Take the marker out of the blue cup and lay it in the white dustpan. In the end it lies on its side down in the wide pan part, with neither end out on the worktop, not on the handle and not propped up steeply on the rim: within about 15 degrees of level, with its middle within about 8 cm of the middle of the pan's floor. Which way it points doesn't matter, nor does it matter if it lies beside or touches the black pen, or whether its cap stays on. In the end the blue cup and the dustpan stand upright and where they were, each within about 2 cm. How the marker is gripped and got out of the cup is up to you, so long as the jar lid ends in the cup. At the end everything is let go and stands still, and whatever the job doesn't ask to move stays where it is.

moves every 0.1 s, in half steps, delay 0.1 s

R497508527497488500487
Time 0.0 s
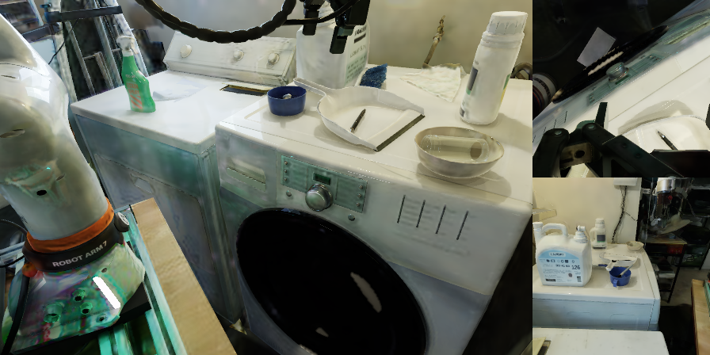C534 R521531383482598508465487593088e419451342

R492516555496476501487
R489524578493464500476
R491530592490458500486
R498526582489460498487
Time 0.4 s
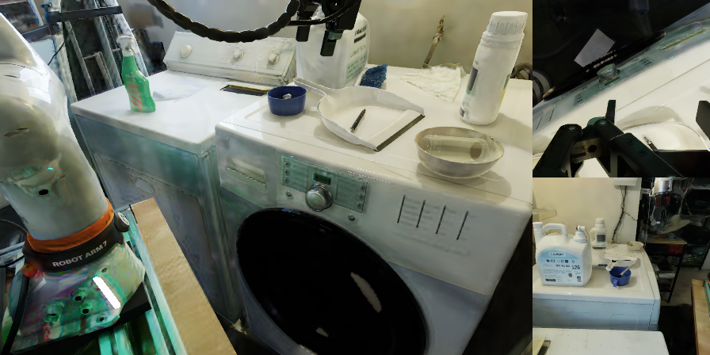C534 R518533391481598504456487589070e420451343

R506524579489460498483
R509522579489458498487
R513518571491462497490
R512520577491460497487
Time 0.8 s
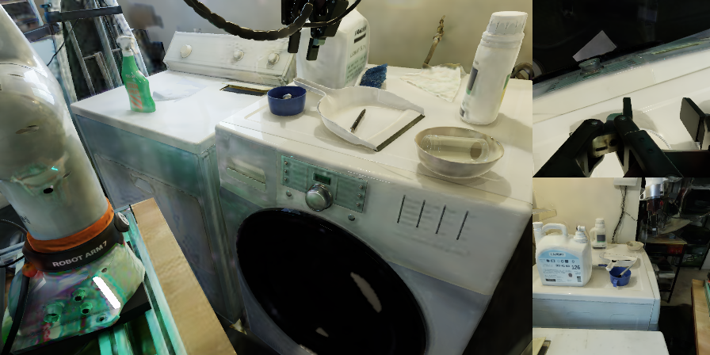C534 R515538403480598496440491579049e425451348

R510520581491458497487
R511518575491462497487
R512518580491460497495
R512520584491458497500
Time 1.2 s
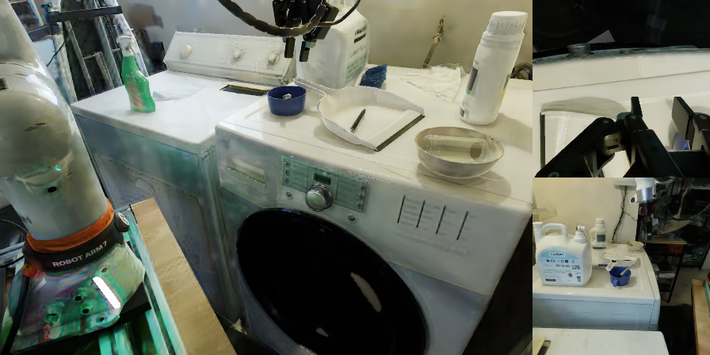C534 R513541415482598489426494567035e430452353

R512518577492462499500
R511520582492460499500
R511522585489458498500
R512518580491462497500
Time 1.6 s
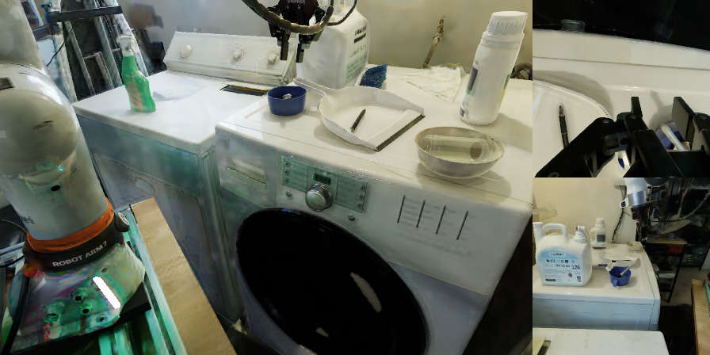C534 R512545427485597482415496552035e435454360

R509518584489460498500
R507518588490458500500
R509516579490462500500
R506516581488462501500
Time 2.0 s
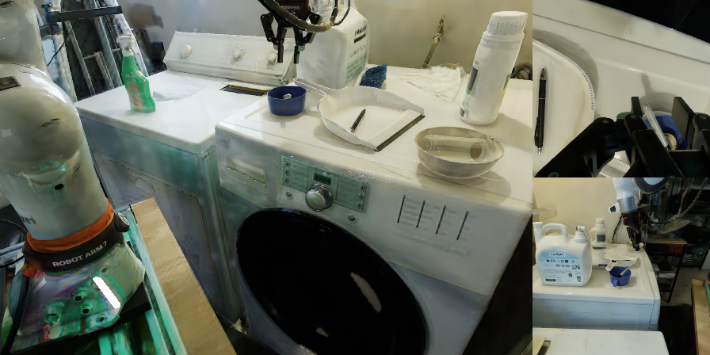C534 R510549439490597476406499535035e440457367

R505518584488460501500
R508514578488462501500
R507514576488464501500
R508512568488466501500
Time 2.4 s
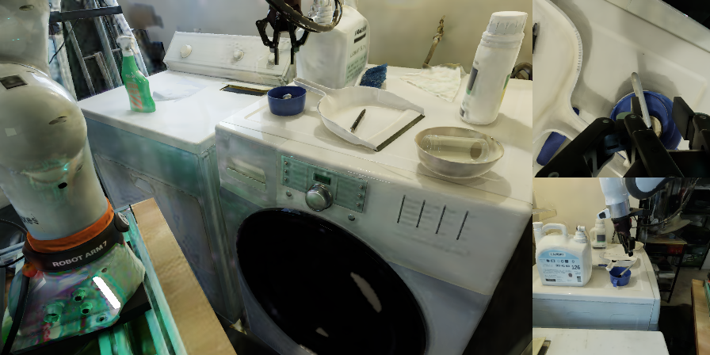C534 R509553451495596471402500517035e445461375

R509508562490470500500
R511506554491474501500
R511502541493480500500
R511498534493484500500
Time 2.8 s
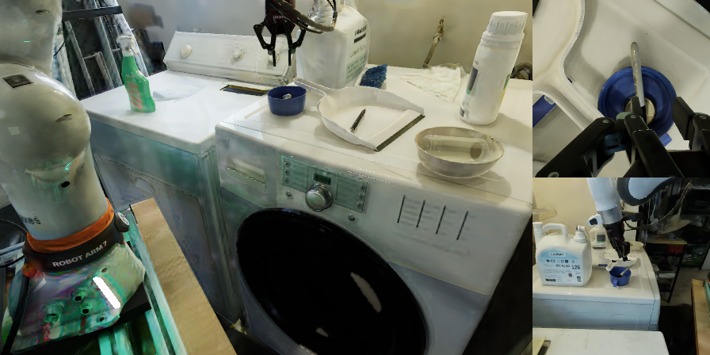C534 R508556459499594467400500504035e448465381

R511496526494486499500
R510496525494486499500
R509496523494488499500
R508496521494488499500
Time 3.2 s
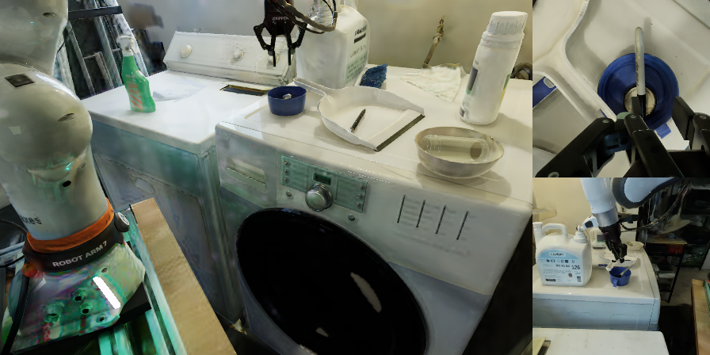C534 R508557463501594466400500498035e449467385

R508496521494488499500
R508496519494488499500
R508494514496492501500
R509492509496494501500
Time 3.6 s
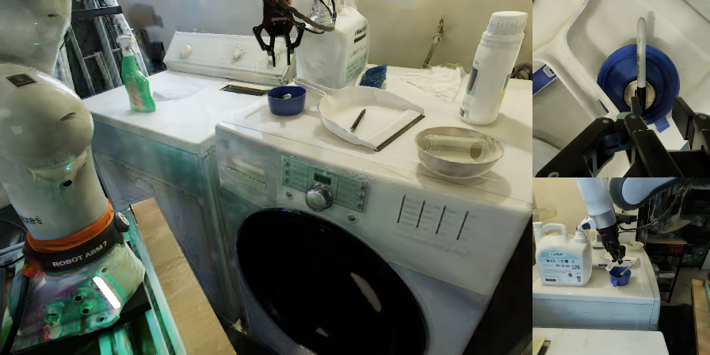C534 R508558466502594465400500494035e450469386

R511492505
R509490503
R509492503
R508492501
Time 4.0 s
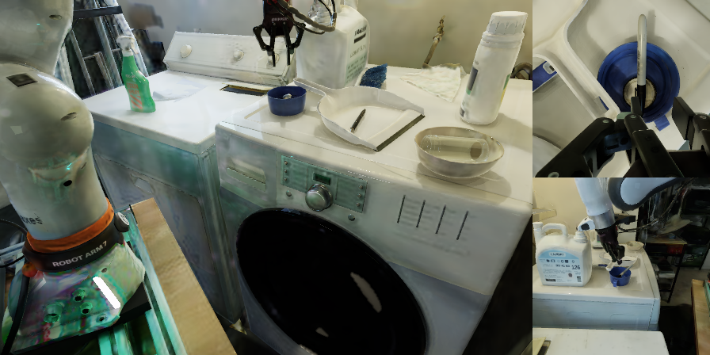C534 R508558466502594465400499493035e451469387

R507492503
R504496502
hold
hold
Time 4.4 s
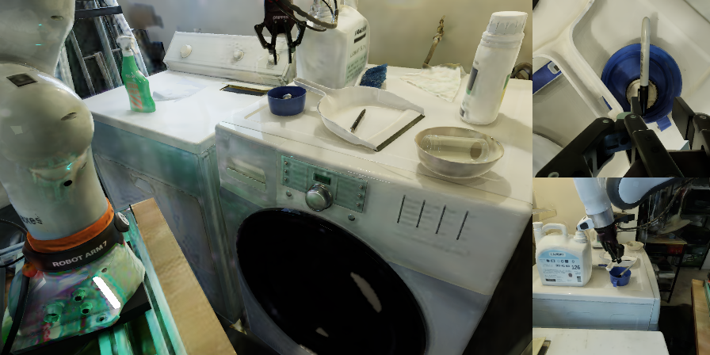C534 R509557466503593464400500492035e451470388

hold
hold
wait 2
R500520486500500500494
R499540474500498500494
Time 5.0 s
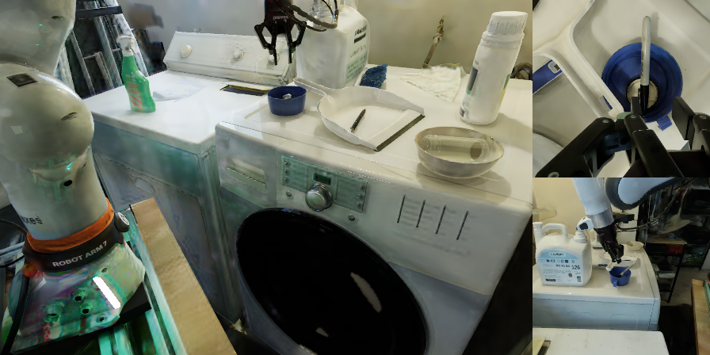C534 R509557467503593463400500492034e451470388

R501566460
R503584452502496499500
R504568456
R502562457503496498500
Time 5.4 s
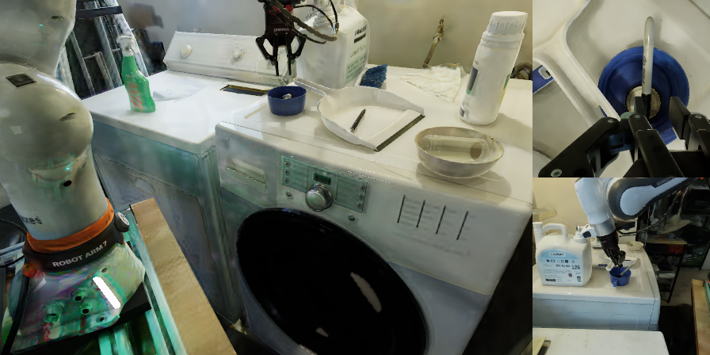C534 R509565463502592462400499491029e452470388

R501558460505496497500
R501552463505498497500
R499546464505498497500
R499532467505500497500
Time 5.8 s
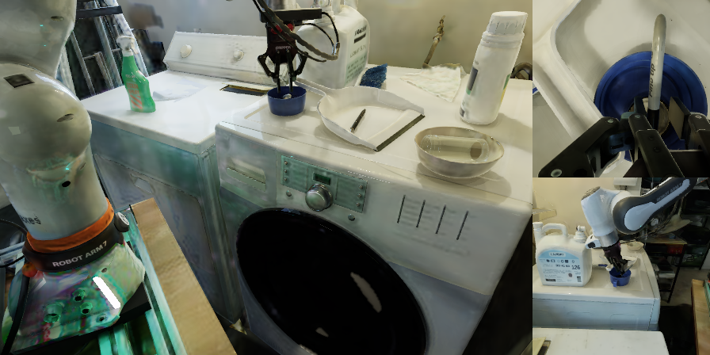C534 R509574459503592461401498489029e453470387

R499522474505500497500
R500510478505500497500
R499506481505500497500
R499504481505502497500
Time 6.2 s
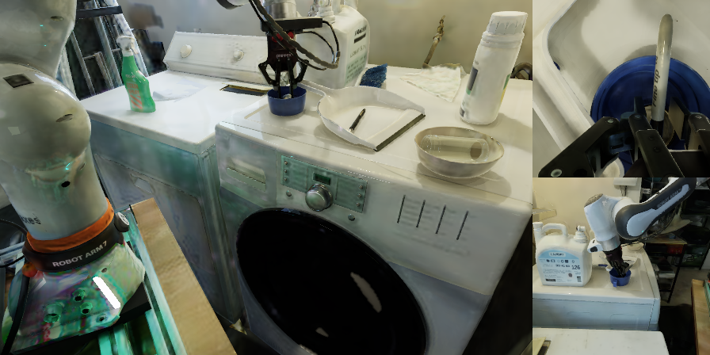C534 R510578458503592461401498488029e453470387

R499504481505502497500
R500502483505502497471
R499500484505502497471
R499498484505502497474
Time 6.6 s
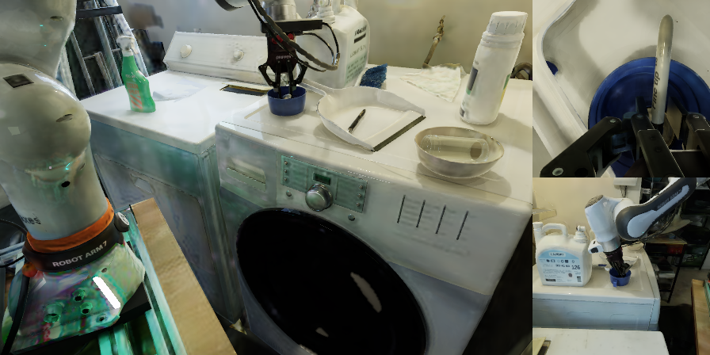C534 R509579457503592461401498488021e453470387

R500496483507502495484
R499494481505502497489
R495494479503502498489
R493482483503502500489
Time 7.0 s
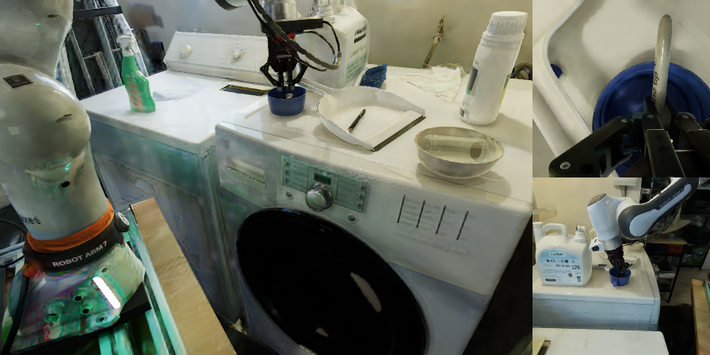C534 R510578457504593463401500488011e452469385

R492472486504502502490
R492454486518504502490
R492442486531506505490
R495434482542508507490
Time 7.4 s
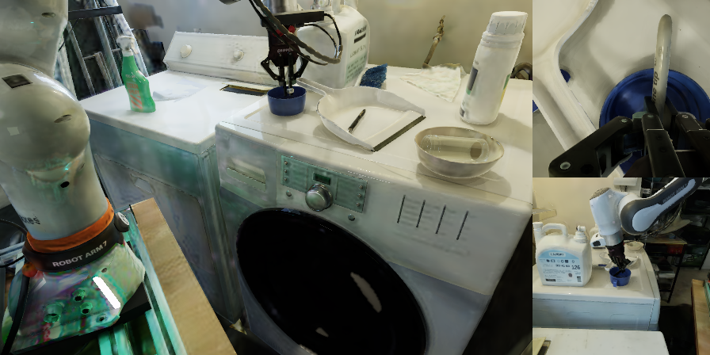C534 R512573456506594467401502489011e450466382

R497428475547510508490
R507440468547510508490
R515454465546508507490
R507478471532506507490
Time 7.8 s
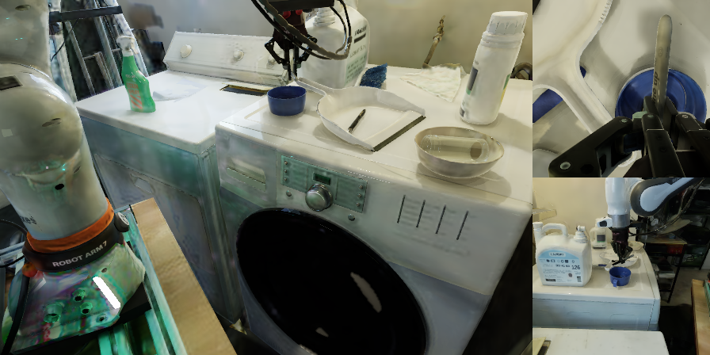C534 R515562455503599489400502494011e444459372

R496496481519504506490
R485508493511502505490
R482512503506500505490
R483510504505500504490
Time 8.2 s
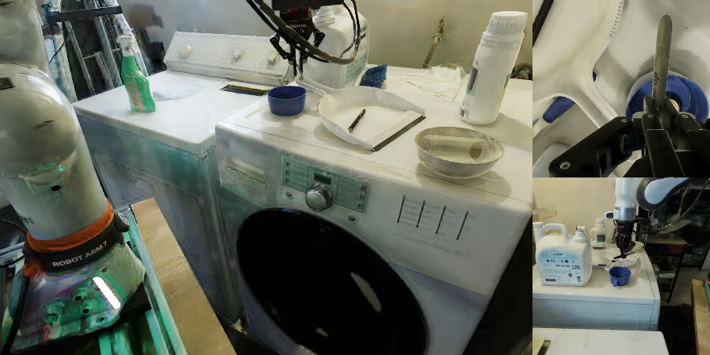C534 R517560451502600498400502496011e441456366

R487506502
R491500501
R494498502
R497496502
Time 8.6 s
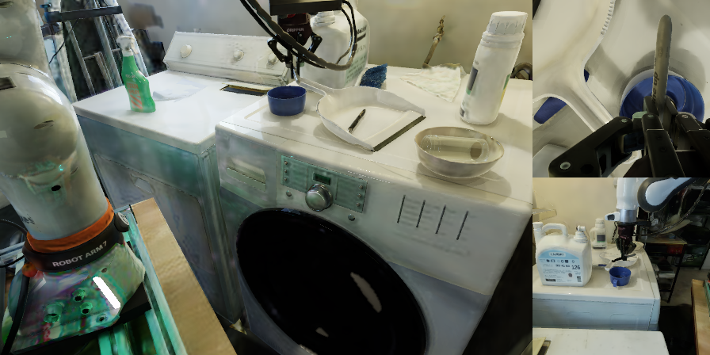C534 R515561452500600500400500496011e440456366

hold
hold
hold
hold
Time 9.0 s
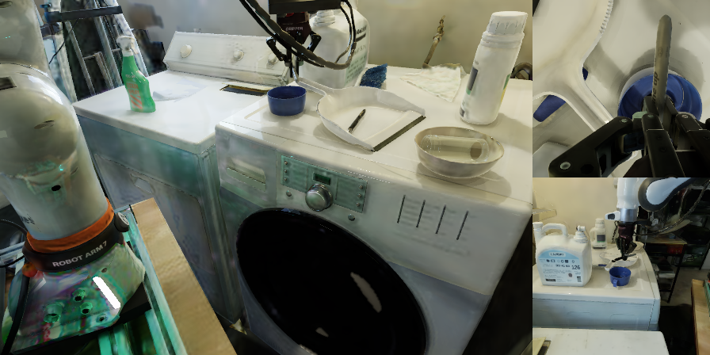C534 R515561452501600500400501496011e440456366

R527502486498510501490
R553504475498520501490
R577504463498532501490
R596504460500538503490
R600506465500540503490
R603508470500540503490
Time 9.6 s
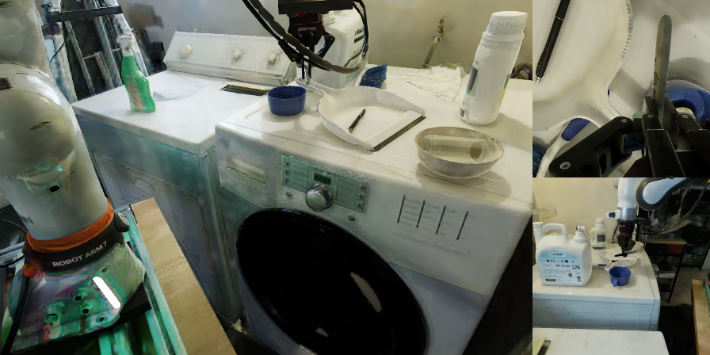C534 R524560445501600501400501508011e442456365

R601510471498542504490
R600510472498542504490
R600510472498542504490
R599510470496542505490
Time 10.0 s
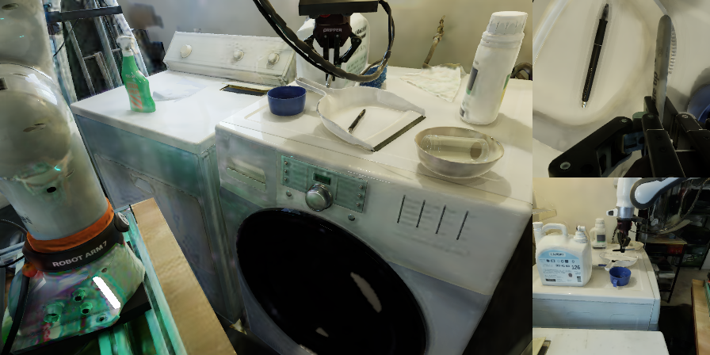C534 R537561439502600502403501526011e447458366

R599510470496540505490
R598520469496542505490
R598532469496542505490
R590538472496540505490
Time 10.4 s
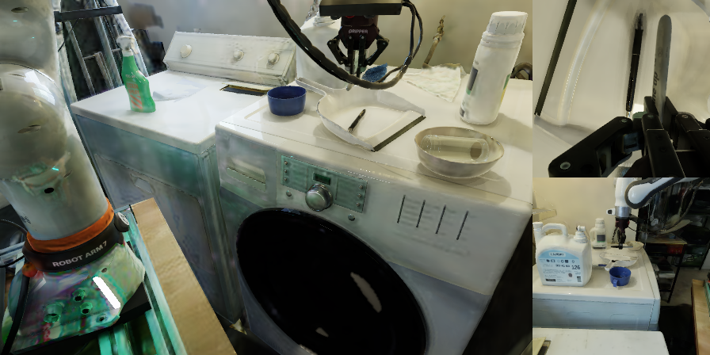C534 R550561433502600502410501543011e453461367

R577560478496536505490
R563572485496530505490
R547570494496524505490
R538568503498516504490
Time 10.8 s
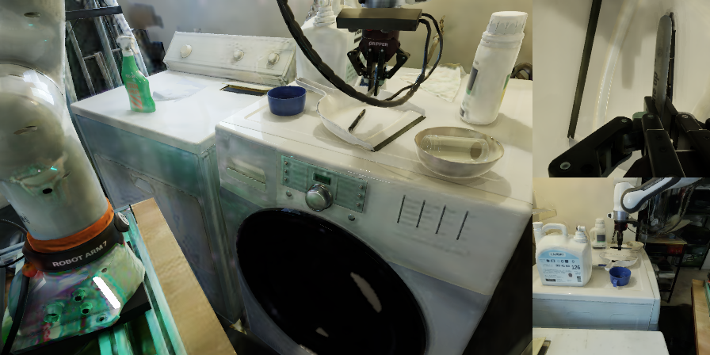C534 R559568428501600501417500556011e460465370

R529560507498512501490
R525552507500508500490
R522542507500508500490
R519536503498508501490
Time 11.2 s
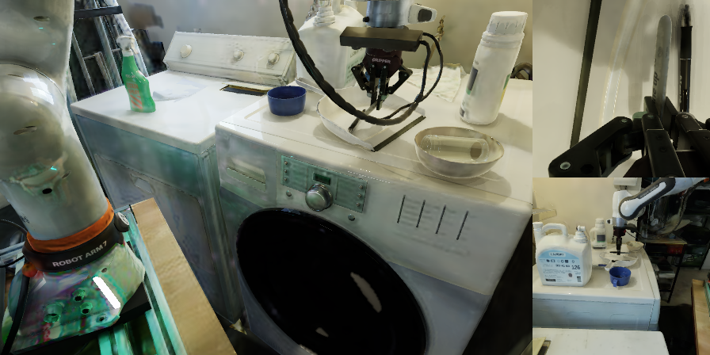C534 R561576428500600501419500559011e464468371

R517532503498506501490
R516532501497506500490
R517530503499506498490
R516532501497506500490
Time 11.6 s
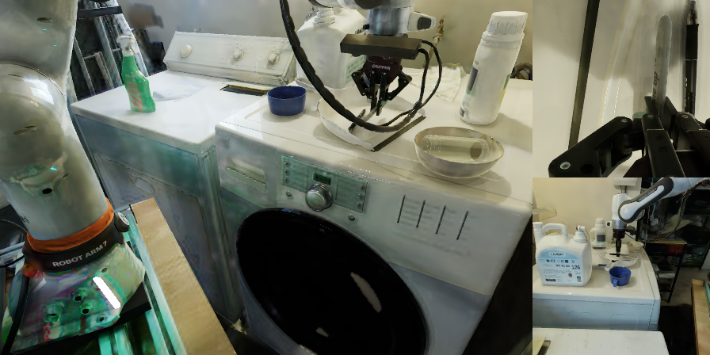C534 R562579429500600501419500559011e465470372

R513532501497506500490
R512528499498506501490
R512524499
R512520499
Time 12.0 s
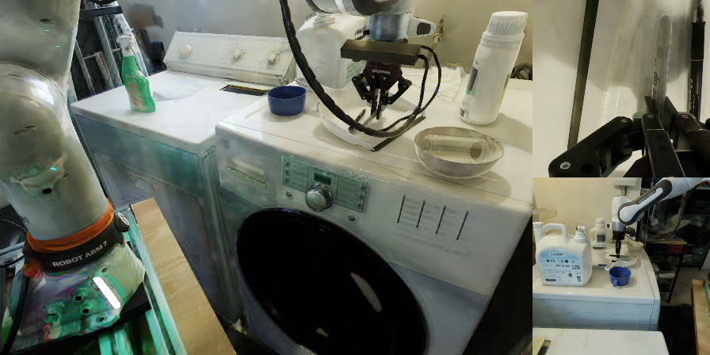C534 R562582429500600501419500559011e466471373

R512516499
R512514499
R512514499
R512514499
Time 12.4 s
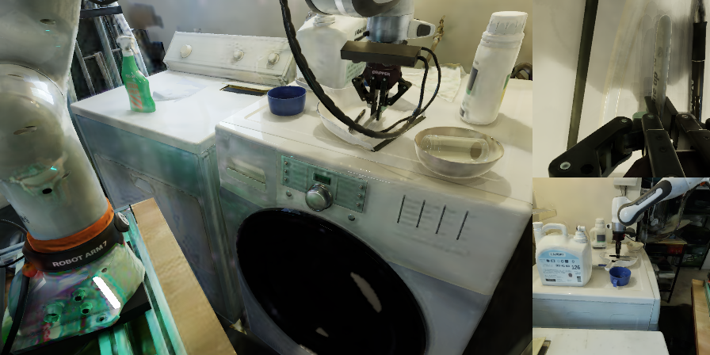C534 R562582429500600500420499559011e466471373

R512512499
R511508502
R509504503
R507500503
